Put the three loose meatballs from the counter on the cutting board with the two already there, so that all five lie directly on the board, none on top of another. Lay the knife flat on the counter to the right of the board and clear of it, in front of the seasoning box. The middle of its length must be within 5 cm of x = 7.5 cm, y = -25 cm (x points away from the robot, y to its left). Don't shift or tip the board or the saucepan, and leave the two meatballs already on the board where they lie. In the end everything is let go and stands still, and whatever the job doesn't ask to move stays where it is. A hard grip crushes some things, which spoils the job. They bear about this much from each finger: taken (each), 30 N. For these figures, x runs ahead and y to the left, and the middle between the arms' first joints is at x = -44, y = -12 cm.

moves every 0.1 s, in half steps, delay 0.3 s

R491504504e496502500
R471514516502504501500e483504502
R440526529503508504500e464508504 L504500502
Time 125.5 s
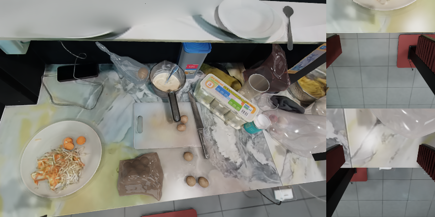C566 R651625268501600500599499511087e682593224 L431623228499600500600501508087e409595188

R404538540504508505500e444508507
R378546547507506504500e428508508
R353548547510504503500e415504507
R335546544513502500500e406500507
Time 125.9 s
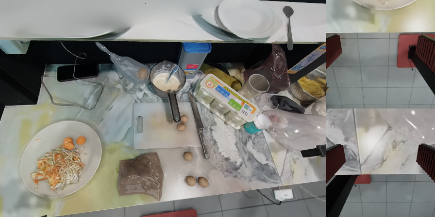C566 R641629272499600502600501508087e677593225 L431623228499600500600501508087e409595188

R326540540519500499500e404494506
R321532531523496499500e406488503
R322520526526492498500e405484500
R331508522528488499500e411480498
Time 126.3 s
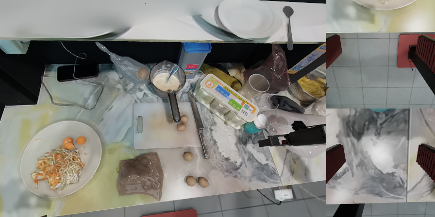C566 R605639282498599513600501504087e657593226 L431623228499600500600501508087e409595188

R352498515530488500500e428480496
R374490508526490502500e441482496
R405490505520492501500e455484495
R444494503513494500500e472490497
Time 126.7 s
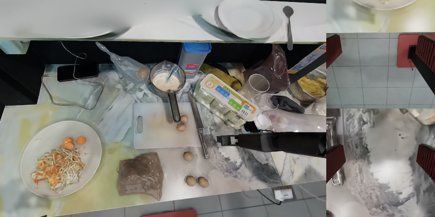C566 R574641286497595530599500510087e642591226 L431623228499600500600501508087e409595188

R483498502e491496500
R502500505
R504502505
R504502505
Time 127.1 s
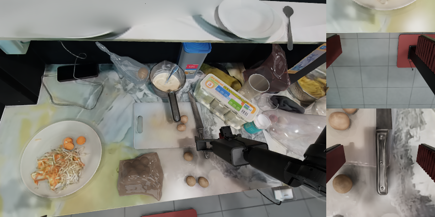C566 R555639286493591541599500517087e633588225 L431623228499600500600501508087e409595188

R506502505
R507502504
R504500502
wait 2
R501512507500500500494
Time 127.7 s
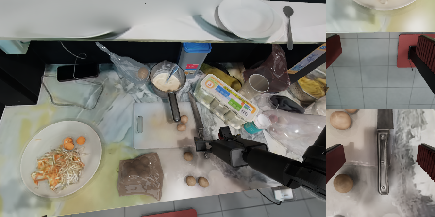C566 R555639286494591541599499516087e633588225 L431623228499600500600501508087e409595188

R502522513500500500494
R504526513498500499488
R502526513498500499488
R500516509500500500488
R501518507500500500488
R503524508500500500488
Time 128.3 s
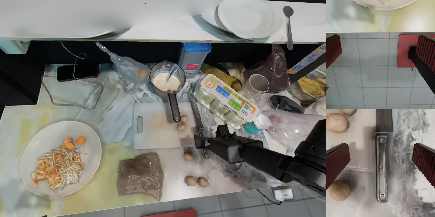C566 R555643289494591541599499516075e633588225 L431623228499600500600501508087e409595188

R503528508500500500488
R502522505500500500488
R501512503500500500488
R501508503500500500488
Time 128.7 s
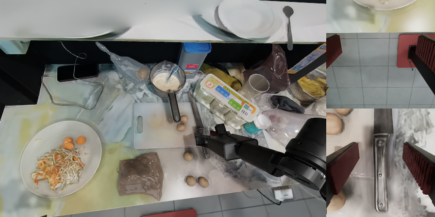C566 R556648291493591541599500516053e634589224 L431623228499600500600501508087e409595188

R499506502500500500488
R500502500500500500488
R500500500500500500488
R500500500500500500488
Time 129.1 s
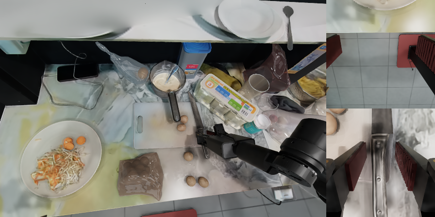C566 R556650292493591542599500516037e634590224 L431623228499600500600501508087e409595188

R500500500500500500488
R500500500500500500494
R500500500500500500494
R500492496500500500494
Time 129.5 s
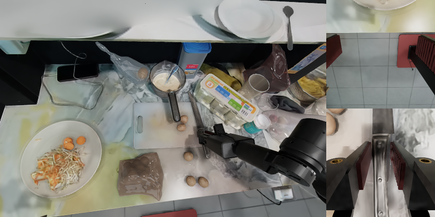C566 R556650292493591542599500516025e634590224 L431623228499600500600501508087e409595188

R502484492500500500504
R503482486
R501482480
R502480479
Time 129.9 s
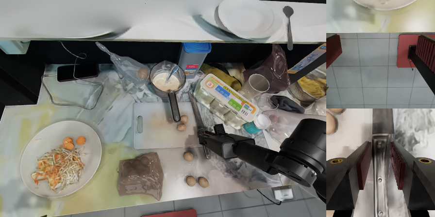C566 R556649291494591541599500516025e634590224 L431623228499600500600501508087e409595188

R502480479
R502482479
R503484481
R501492489
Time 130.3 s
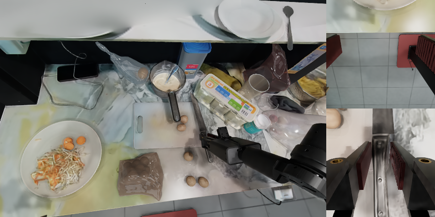C566 R557645288494591542599500516025e635590224 L431623228499600500600501508087e409595188

hold
hold
hold
R507498495e515498506
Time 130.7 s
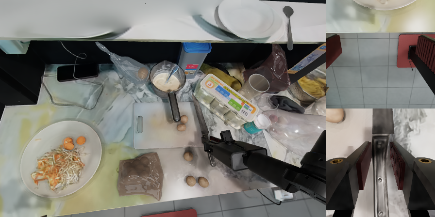C566 R557643284494591541599499516025e636590224 L431623228499600500600501508087e409595188

R530498477504500502500e550498517
R557504446e592498523
R585518416e615492526
R592526406497494496500e611488520
R570524431496492495500e578490511
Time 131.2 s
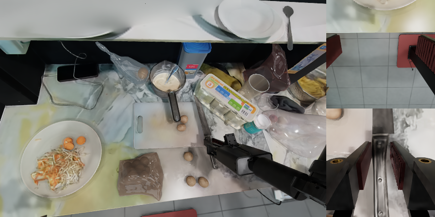C566 R563643279492590543599501515025e644590226 L431623228499600500600501508087e409595188

R535514468e534494504
R510502494
hold
hold
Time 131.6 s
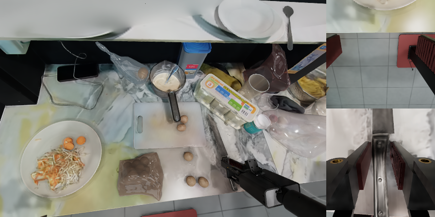C566 R577648264494591540598499518025e660589229 L431623228499600500600501508087e409595188

hold
R500510500
R500520500
R500522500
R500518500
R500512500
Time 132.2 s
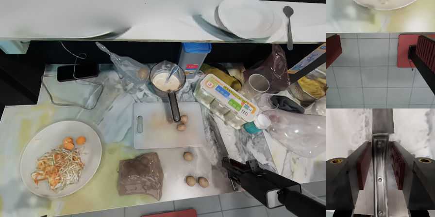C566 R576648265493591541598500518025e661589229 L431623228499600500600501508087e409595188

R500506500500500500517e504488509
R500504500500500500517e504484513
R501500498501500498518
R502496501501500498507
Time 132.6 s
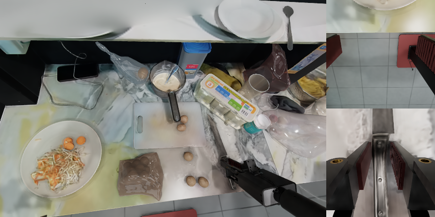C566 R576652264493591540598500517028e662589229 L431623228499600500600501508087e409595188

R502486496500500500510
R501476494500500500507
R499472493500500500505
R499472493e500476518
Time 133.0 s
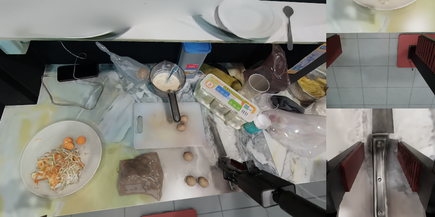C566 R577651264494591541599499517045e662588230 L431623228499600500600501508087e409595188

R501472494e501472521
R501484498
R500494500
hold
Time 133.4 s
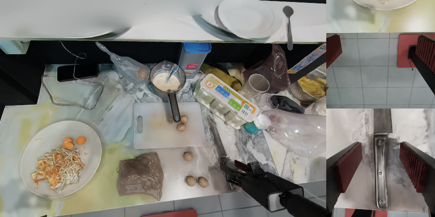C566 R577645263494591541599499517050e661585232 L431623228499600500600501508087e409595188

hold
R493500496500492500500e504496502
R475500492498476499500e506486510
R455500483496456498500e507474517
R438498472496442498500e509464523
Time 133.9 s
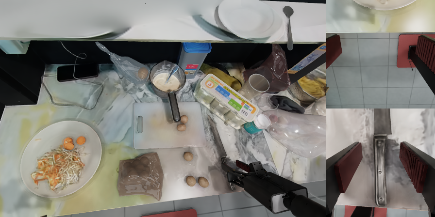C566 R577645262493591541598499518050e661583234 L431623228499600500600501508087e409595188

R433498465498434499500e511456526
R434494461500432500500e513450527
R442490460501436503500e514450525
R451486465501446503500e512456520
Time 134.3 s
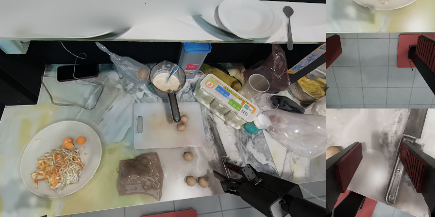C566 R566644257481592534585499552050e663578237 L431623228499600500600501508087e409595188

R464486474501460503500e510464516
R479490484501476503500e507478508
R494496495501492503500e505490503
hold
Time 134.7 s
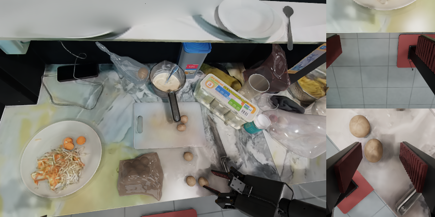C566 R553642248465591522552499586050e665569241 L431623228499600500600501508087e409595188

hold
hold
hold
R497512501500500500495
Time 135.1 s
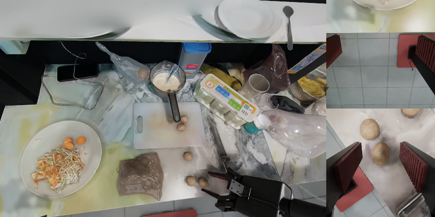C566 R553641247464591521549499587050e666567242 L431623228499600500600501508087e409595188

R497524501500500500495
R497530501500500500495
R497526501
R498524499498500499495
R498522499500500500495e500498500
R500522500500500500495e500498500
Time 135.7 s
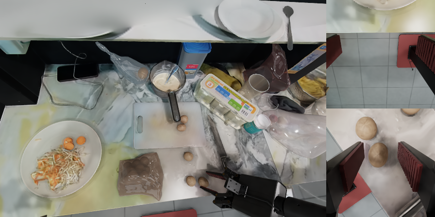C566 R552645249464591522549499587045e666568242 L431623228499600500600501508087e409595188

R502520501
R499512502
R500508500500500500495
R501508498500500500495
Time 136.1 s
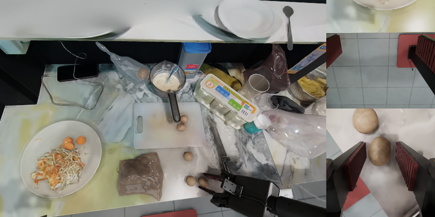C566 R552650248464591521549499587039e666569241 L431623228499600500600501508087e409595188

R500504500500500500495
R500502500500500500495
R498500499500500500495
R498500499500500500495
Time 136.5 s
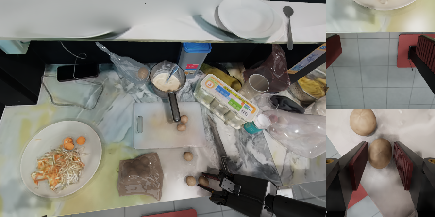C566 R552651249464591521549499587034e666569241 L431623228499600500600501508087e409595188

R500500500500500500495
R500500500500500500495
R500500500500500500495
R500500500500500500495
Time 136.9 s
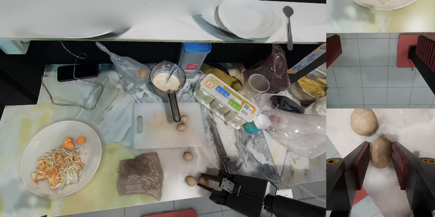C566 R552651248464591521549499587028e666570241 L431623228499600500600501508087e409595188

R500500500500500500495
R500500500500500500495
R501488503500500500508
R500476504
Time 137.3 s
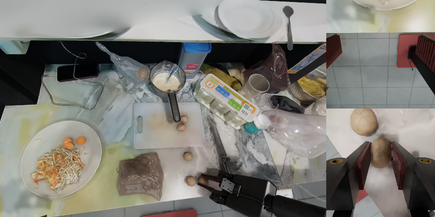C566 R552651248464591521549499587025e666569241 L431623228499600500600501508087e409595188

R499472506
R500472509e498472512
R500472509e500470513
R501482507
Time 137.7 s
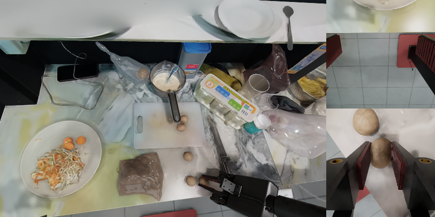C566 R552650248464591520549500587025e666568241 L431623228499600500600501508087e409595188

R499494502
hold
hold
R499500511e497498501
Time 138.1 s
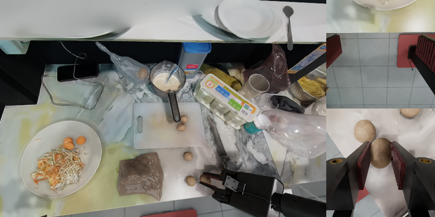C566 R552645250464591521549499587025e666564243 L431623228499600500600501508087e409595188

R494500537e495498502
R488500570501500498500e486500502
R484496600e478498502
R485496614501502498500e476498503
R491496626e471498503
